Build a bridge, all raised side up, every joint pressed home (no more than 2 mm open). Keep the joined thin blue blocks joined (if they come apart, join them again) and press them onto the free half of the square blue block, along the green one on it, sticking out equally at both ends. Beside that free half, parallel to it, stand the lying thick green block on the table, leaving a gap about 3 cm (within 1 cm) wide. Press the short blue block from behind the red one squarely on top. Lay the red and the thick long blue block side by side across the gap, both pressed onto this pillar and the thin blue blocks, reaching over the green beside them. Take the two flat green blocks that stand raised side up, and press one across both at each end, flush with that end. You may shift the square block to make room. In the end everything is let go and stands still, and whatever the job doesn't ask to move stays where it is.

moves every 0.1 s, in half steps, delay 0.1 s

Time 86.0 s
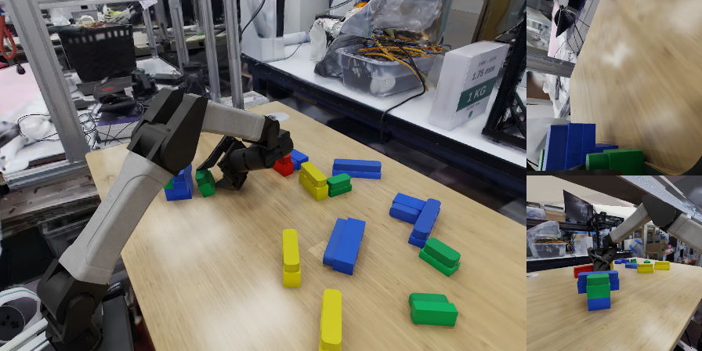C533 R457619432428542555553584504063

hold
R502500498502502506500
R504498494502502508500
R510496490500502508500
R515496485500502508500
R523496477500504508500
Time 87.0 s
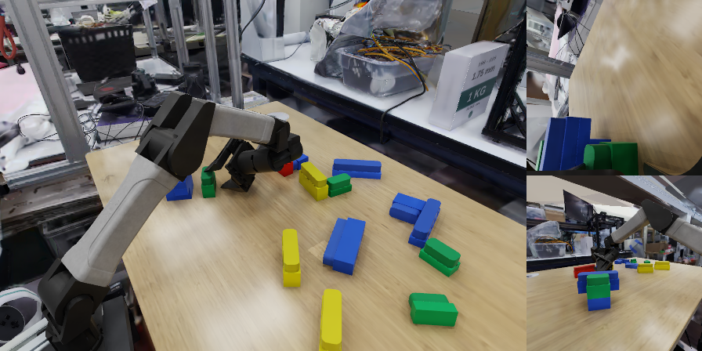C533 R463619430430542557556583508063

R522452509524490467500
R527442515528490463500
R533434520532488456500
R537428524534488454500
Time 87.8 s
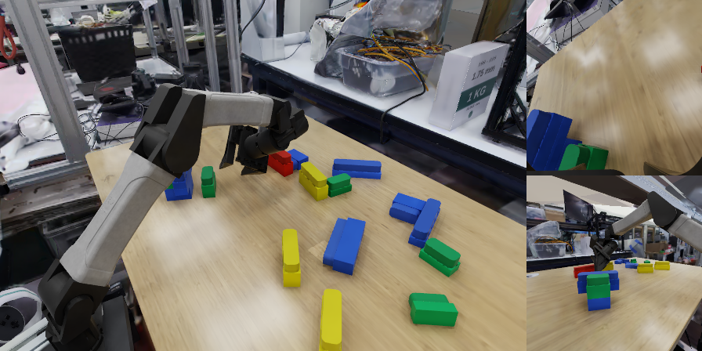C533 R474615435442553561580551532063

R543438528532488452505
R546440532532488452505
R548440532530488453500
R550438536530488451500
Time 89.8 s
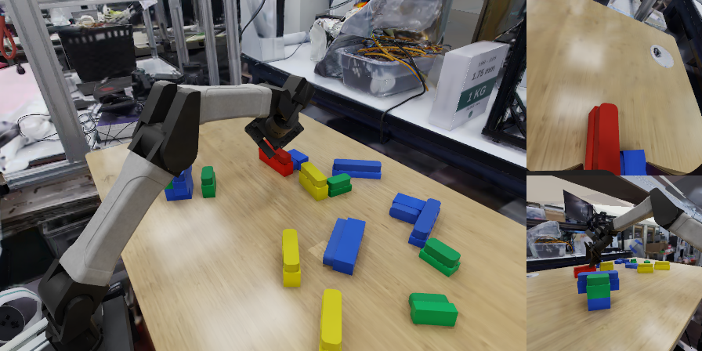C533 R506610453480559578576459550069

R482524495498496508500
R478520495496498510500
R478518493497498512500
R478516493497498512500
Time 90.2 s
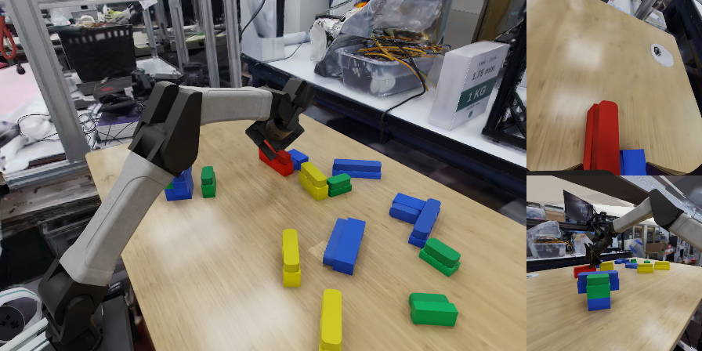C533 R507611453481559578575458550069

R478516493497498512500
R478514493497498512500
R482506497498498510500
R486500497500498508500
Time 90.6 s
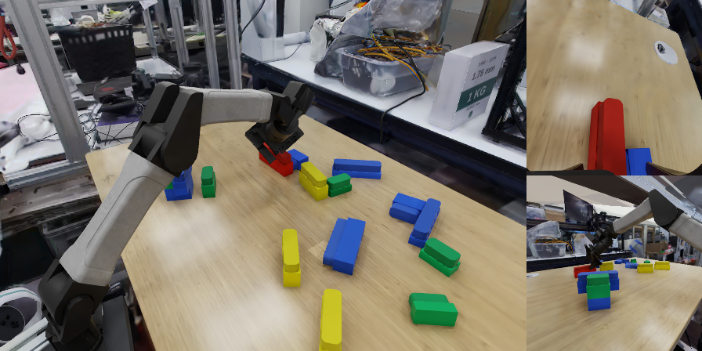C533 R506614453480560577576460551069

R488498499500498506500
R492500498
R496496498
R500496498
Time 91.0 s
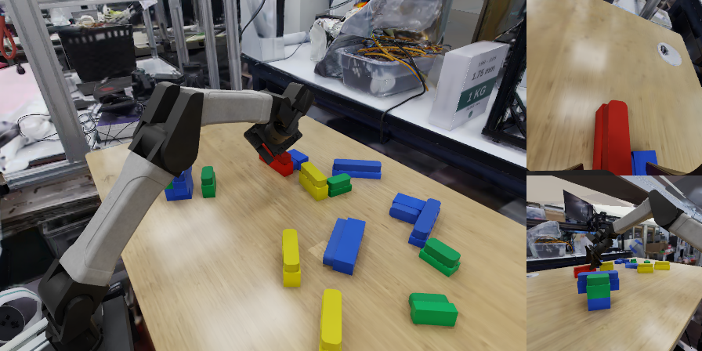C533 R504614452477559577577462552069

R500496500
R500494500
R500494500
R502496500
R502494500
R502494500
R502496500
R502496500
R502494502
R502496502
R500496502
R502494500
R500498506
R498502510
R499506514
R497508518
R495512522
R495514526
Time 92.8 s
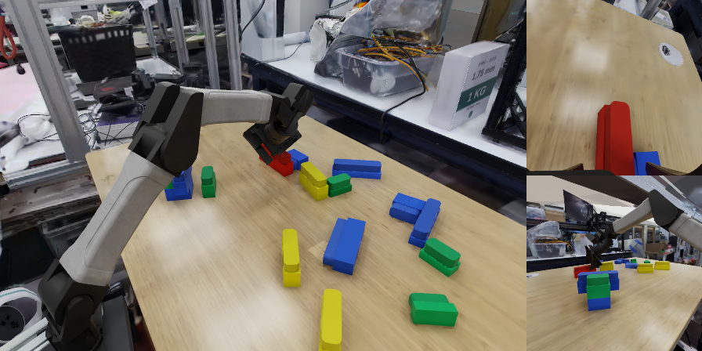C533 R504614452477559577577463552069

R499518528
R501520528
R503526528
R503530526
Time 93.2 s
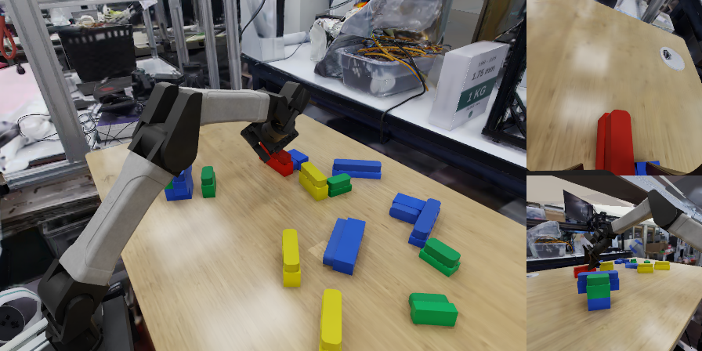C533 R502614455476559577577463552069

R505530528
R505528528
R505526528
R503524526
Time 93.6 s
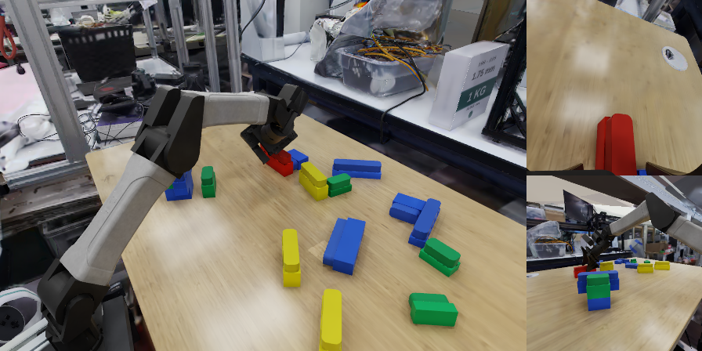C533 R501617457476559577577463552069

R505524524
R505524524
R507522520
R507520516
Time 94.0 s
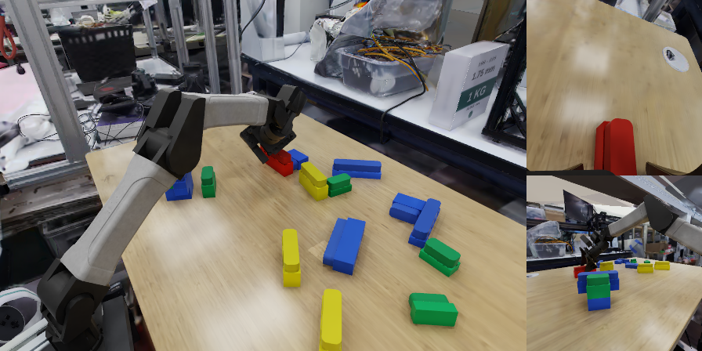C533 R501617459476559577577463552069

R507518514
R507518514
R507518514
R507518512
R504516510
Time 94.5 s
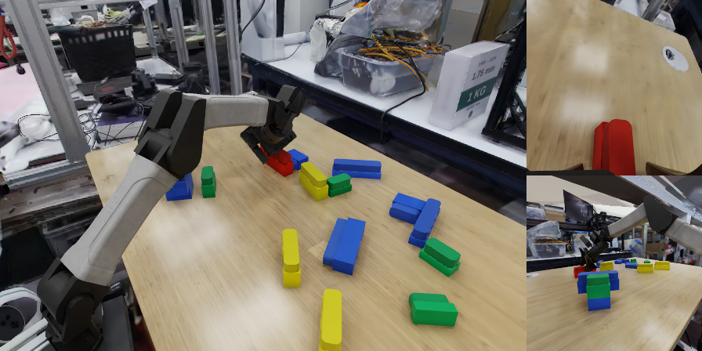C533 R501619460477559577577462552069

R502512506
R504504504
R504496502
R502494502
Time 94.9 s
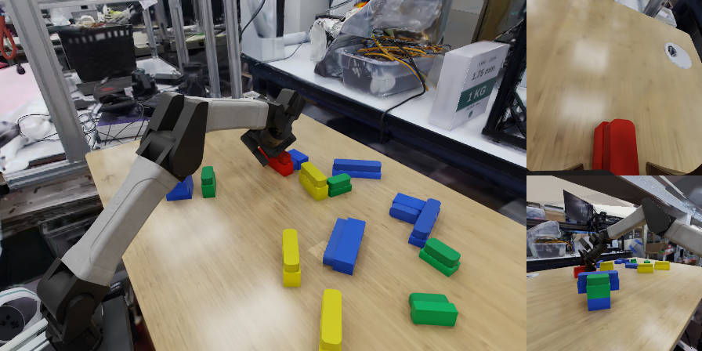C533 R501621461477560577577462552069

hold
hold
hold
R500500498500500502460
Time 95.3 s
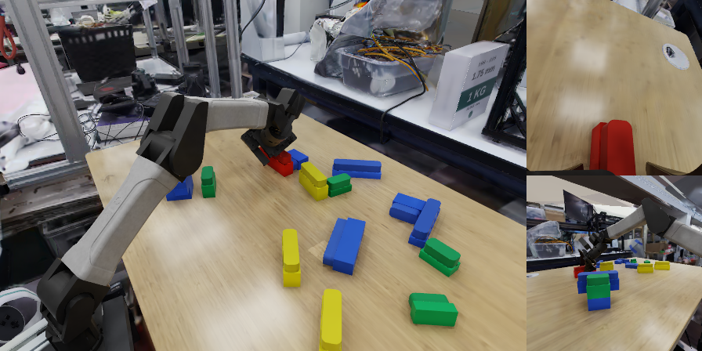C533 R502620461478559577577462552069

R500498498500500502460
R500498498500500500460
R500500498500500500465
R500510492496500500471
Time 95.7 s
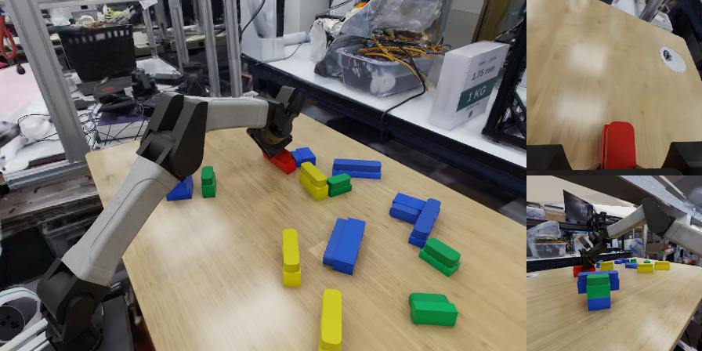C533 R502619462478558578576461551030

R498510492496500502472
R498510492496500502472
R496508494
R496508494
R496508494
R496508494
R496508494
R498508494
R496508494
R496508494
R496508494
R498508494
R498508494
R496508494
R496508494
R496508494
R492486490496506502490
R485464489492514502490
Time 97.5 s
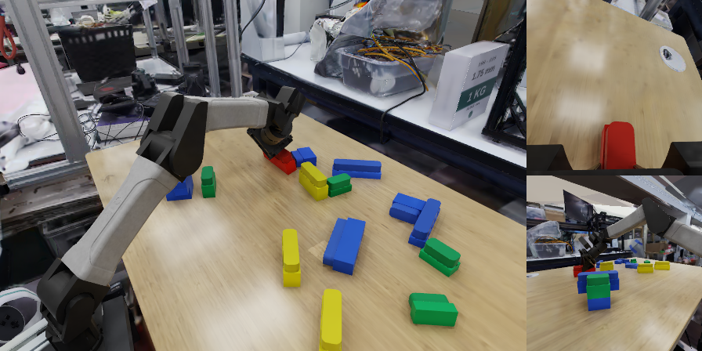C533 R502619462478558578576461551029

R471456473486528505490
R460448466484538505490
R452442460486546503490
R456436466492550498490
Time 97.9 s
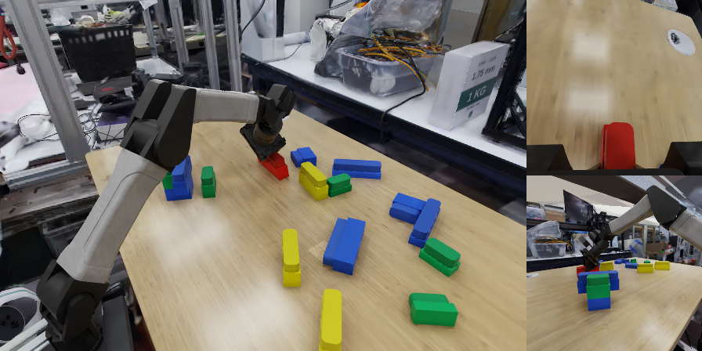C533 R496619454483567572584471546029

R466432466500554494490
R474428465506556492490
R497428488514542489490
R502426490519542487490
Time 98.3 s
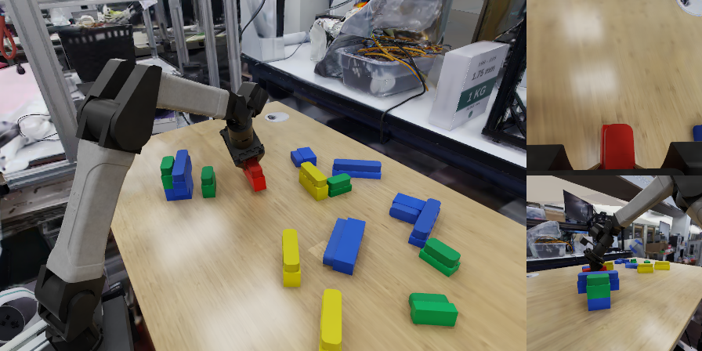C533 R484618440498578563594479528029

R500426490523544485490
R498426492523536485490
R491426488523538487490
R492428490527540487490
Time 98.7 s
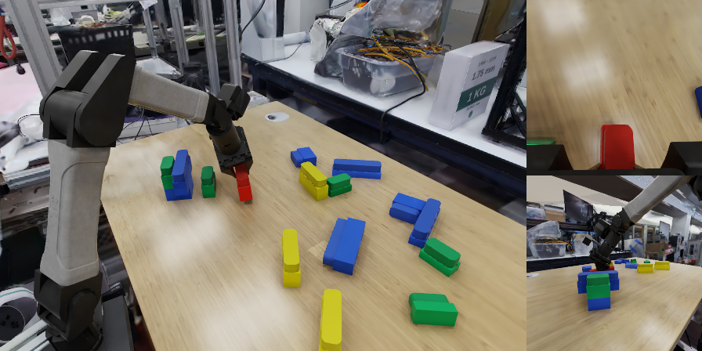C533 R480618432509580560597478514029

R496430492529536487490
R491430488529538487490
R493434486533540486490
R496436492533536486490
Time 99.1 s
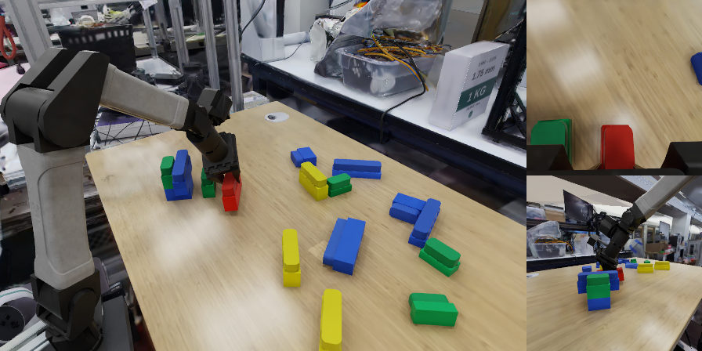C533 R474618422520580556597477498029

R493440486535538486490
R493444484537540486490
R495446486537536486490
R495452482537538488490
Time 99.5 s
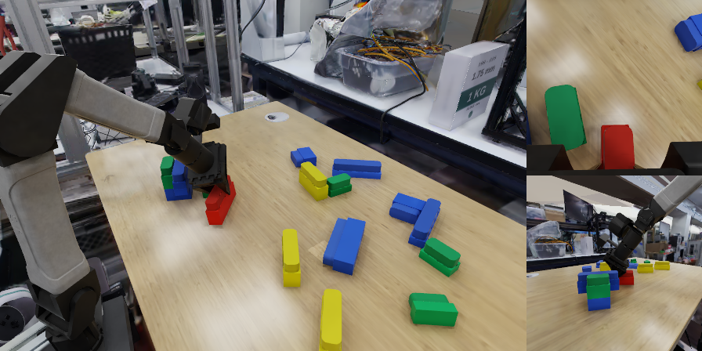C533 R469619410534578553594474479029

R497456484537538488490
R497458484537536488490
R502458500534526490490
R502462508532522492490
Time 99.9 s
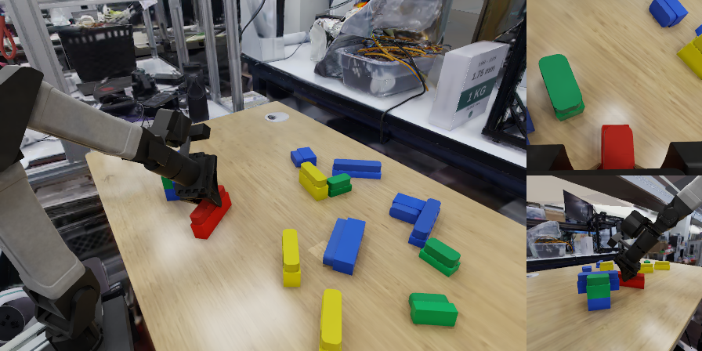C533 R466619402544574552589472464028

R502466510530518493490
R498470506530516493490
R498472508528514495490
R498474510526514497490
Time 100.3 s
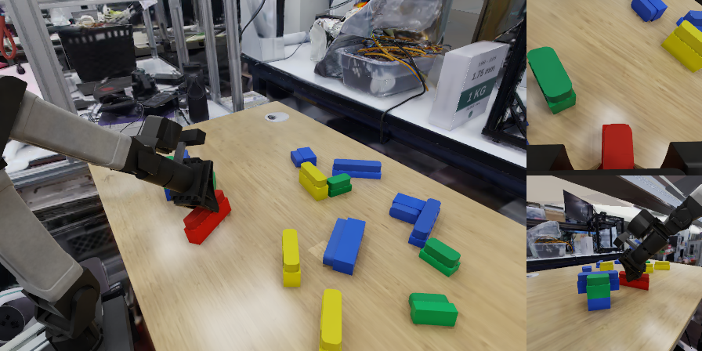C533 R465619397551569551584471454028

R499476512524512497490
R496478510522510499490
R494480510520508499490
R494482508520508499490
